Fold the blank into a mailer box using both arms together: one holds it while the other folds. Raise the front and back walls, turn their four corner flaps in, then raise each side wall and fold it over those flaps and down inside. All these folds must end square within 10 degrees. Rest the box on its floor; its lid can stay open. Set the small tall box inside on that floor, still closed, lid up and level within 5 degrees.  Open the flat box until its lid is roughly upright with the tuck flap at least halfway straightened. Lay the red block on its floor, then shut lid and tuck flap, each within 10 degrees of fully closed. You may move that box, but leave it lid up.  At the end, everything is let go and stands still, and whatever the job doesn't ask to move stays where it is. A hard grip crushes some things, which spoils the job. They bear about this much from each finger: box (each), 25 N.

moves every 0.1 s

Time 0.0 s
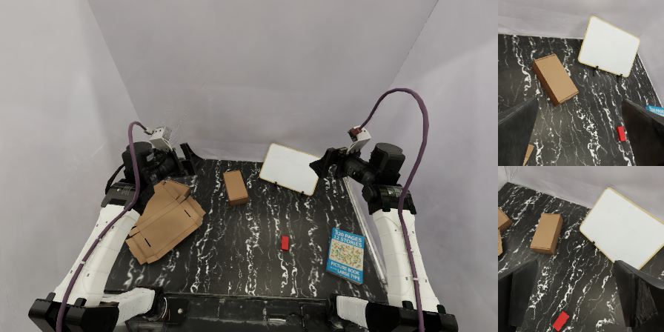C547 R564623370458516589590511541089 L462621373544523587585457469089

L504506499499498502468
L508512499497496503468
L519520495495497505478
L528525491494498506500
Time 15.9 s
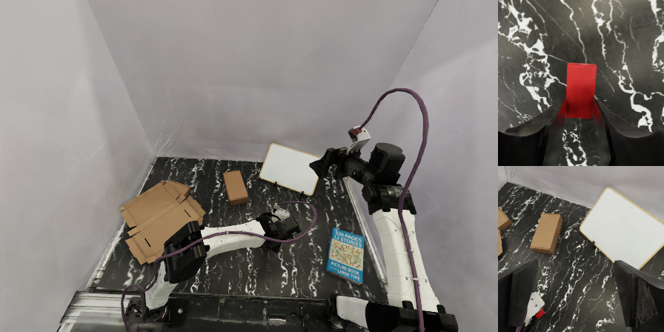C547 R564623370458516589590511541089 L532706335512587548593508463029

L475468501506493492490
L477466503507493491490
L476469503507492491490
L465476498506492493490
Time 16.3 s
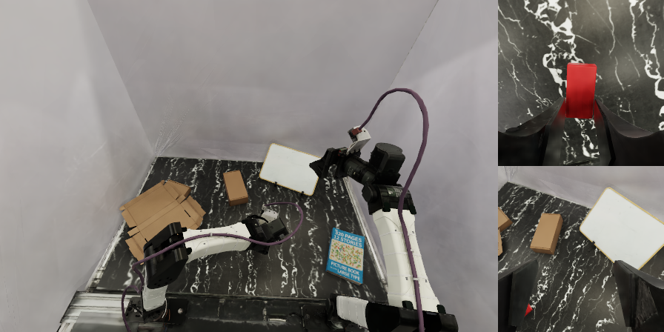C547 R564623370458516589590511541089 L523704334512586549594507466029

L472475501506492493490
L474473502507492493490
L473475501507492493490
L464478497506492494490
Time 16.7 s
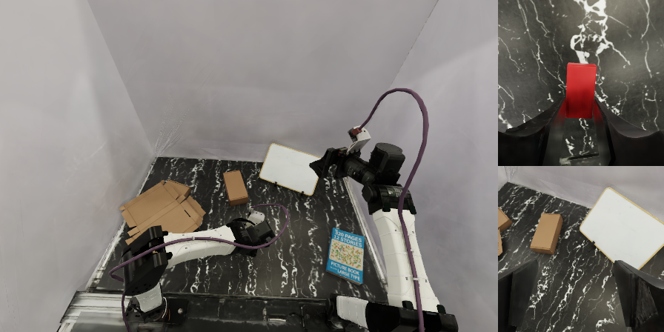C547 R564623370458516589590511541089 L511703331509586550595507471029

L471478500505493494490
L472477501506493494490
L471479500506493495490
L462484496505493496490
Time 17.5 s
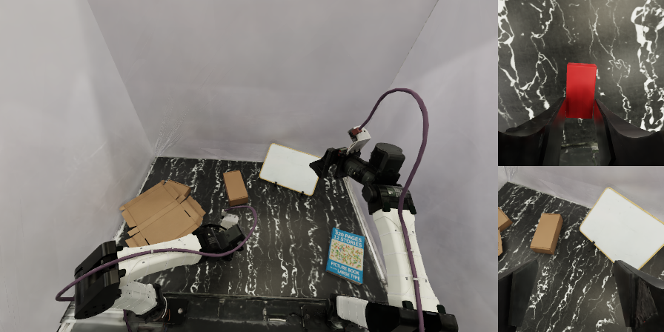C547 R564623370458516589590511541089 L487701327507585552598505480029

L465486495504494498490
L465486495504494499490
L464488494503494499490
L455490491502494500490
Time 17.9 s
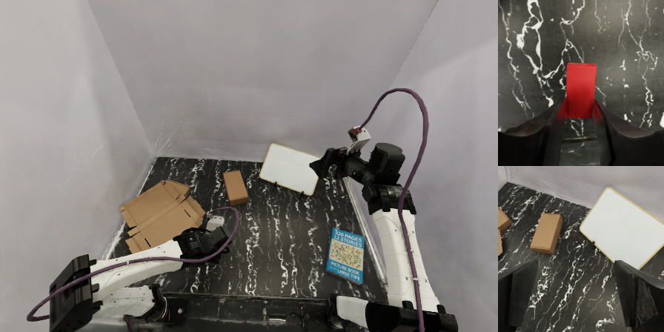C547 R564623370458516589590511541089 L476700325505584554599503486029

L464489493502495500490
L465489493503496500490
L463493492502496500490
L459495491502495500490
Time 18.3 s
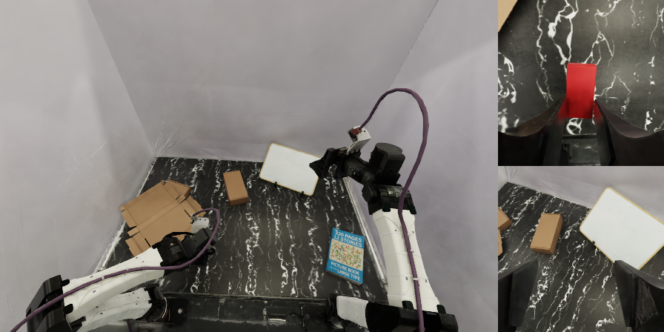C547 R564623370458516589590511541089 L466700323503583555600502491029

L463503490503496499490
L471513489503497498490
L482513491
L493514495
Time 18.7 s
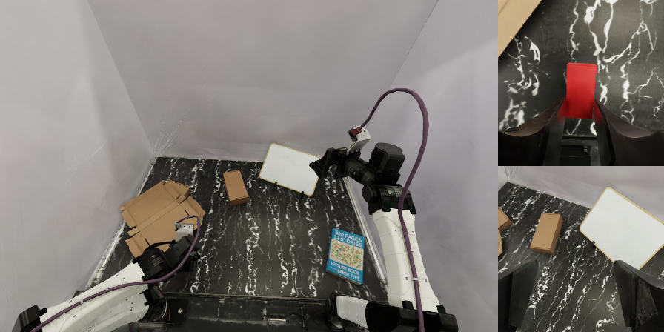C547 R564623370458516589590511541089 L454705320499582557600502498029

L503512500502502498490
L504515501502502497490
L505511502503502497490
L509502505504502496490
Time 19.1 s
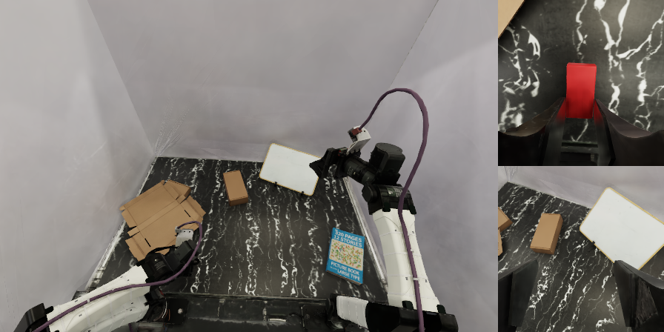C547 R564623370458516589590511541089 L451713318497584555600505498029

L509499506504502495490
L509498506504502496490
L508500504503502496490
L507500504503501497490
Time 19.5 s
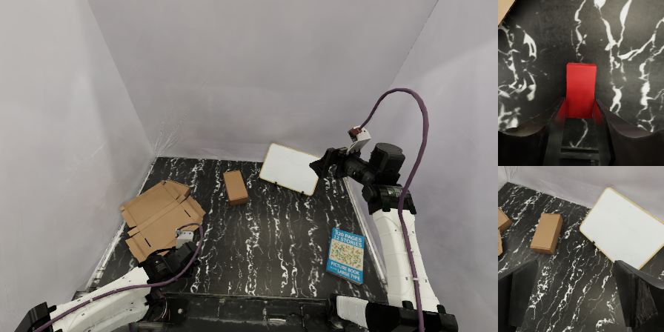C547 R564623370458516589590511541089 L452715318498583555600504498029

L508500504503502497490
L508499504503502497490
L507498504503501497490
L507497505503501497490
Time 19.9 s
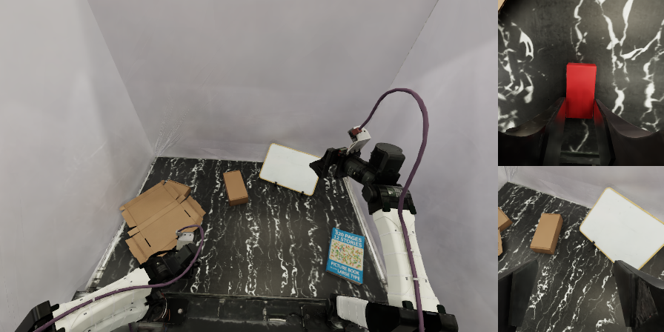C547 R564623370458516589590511541089 L452717318498583555600504498029

L507495505503501497490
L507495504502501498490
L506495503502501498521
L506495503502501498521
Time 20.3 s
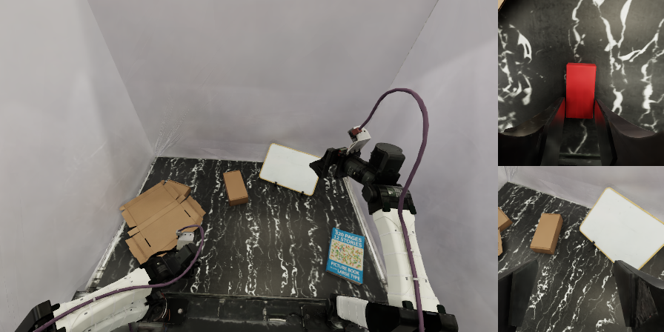C547 R564623370458516589590511541089 L452717318499583556600503498031

L506495503502501498517
L506494504502501498500
L506493504502501498500
L505493504
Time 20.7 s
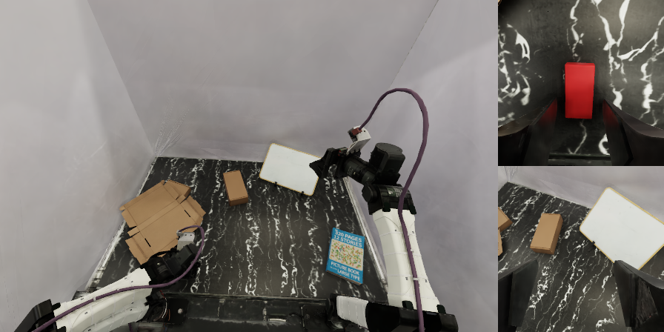C547 R564623370458516589590511541089 L452718318499583556600503497048

L504494503
L504494504
L504494504
L503495503
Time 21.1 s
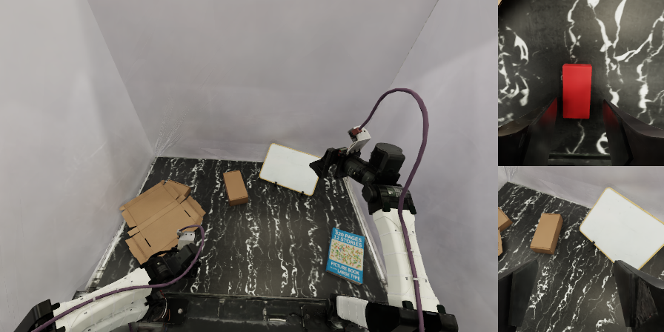C547 R564623370458516589590511541089 L453717318500582557600502496048

L502497502
hold
hold
hold
R495504504501497499460 L497493497499500501500
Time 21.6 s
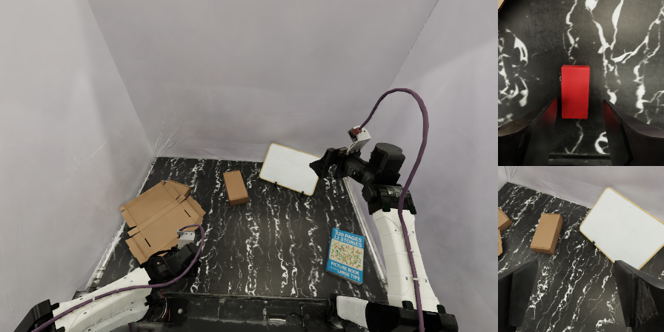C547 R564623370458516589590511541089 L453716318500582557600502496048

R490508509502495498460 L494486494497500503500
R482519515502492496460 L495473495498501502500
R475528521501488495460 L495465495497501503500
R471532523501486495460 L495464494497502503500
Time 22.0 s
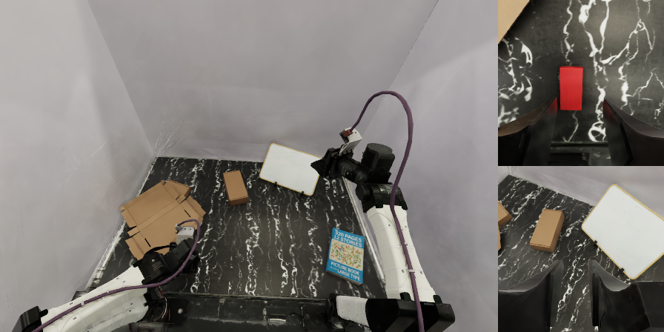C547 R560629373453519586588510546020 L455705320503581559600499496048

R470532523502486495476 L496466497497504503500
R470530522503486495500 L497471499497507503500
R468528521504485495500 L499473502497508502500
R474518516504487497500 L498482501497507503500
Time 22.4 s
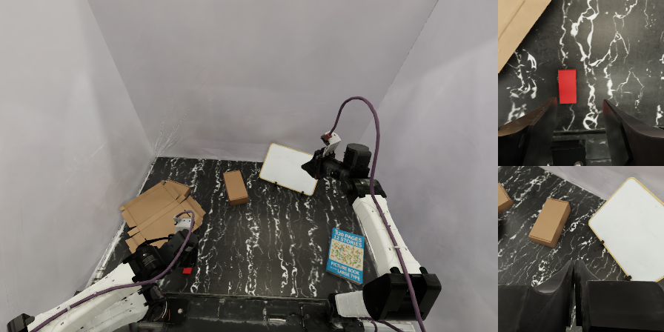C547 R553640380445523580583508555003 L457693322508579561600497492048

R475521516504487497500 L500490509497510502531
R473522516503486497500 L500497516498512503531
R469527518503485496500 L502498524499514502522
R472524515502487497500 L507496523501514500500
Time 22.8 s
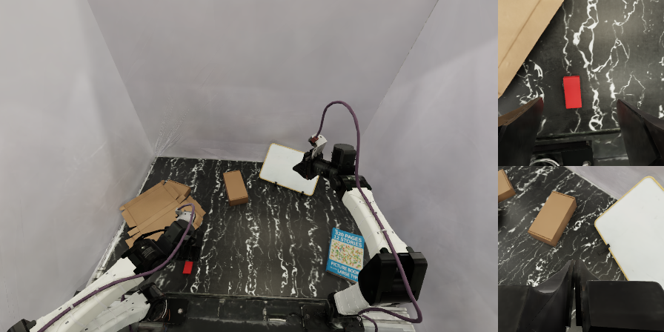C547 R547650385438527574577506563003 L457691326510580559599499485078

R473522515503486497500 L511495528503516498500
R473518516504486497500 L511496532504518497500
R469519519505484497500 L511497538505519497500
R472513516505486498500 L511497532505517497500
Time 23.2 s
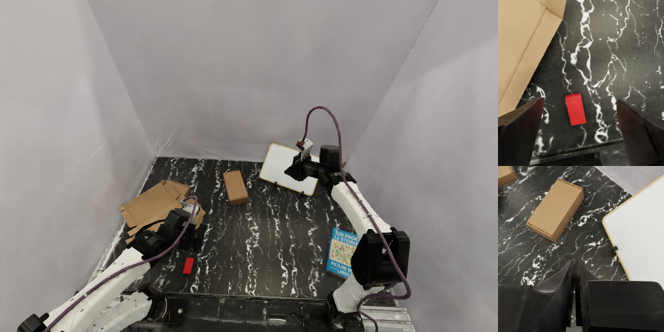C547 R541661390432531566571506571003 L458692334517580558597498474078

R471512515505486498500 L513496533506518496500
R471511515506486498500 L514495535506519496500
R468512519506484498500 L512494541507519495500
R472511515505486498500 L512494534507517496500
